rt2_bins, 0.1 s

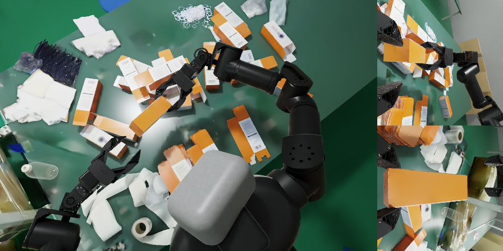R 478 -89 216, -6 87 -49, 95 20 24, 60. L 381 90 315, 27 -91 -32, -95 -20 -24, 63. Camera 133 29 1091, 23 -17 -96, -59 -81 0

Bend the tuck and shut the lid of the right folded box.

0 128 131 131 131 127 128 127 128 128 128 128 128 128 84
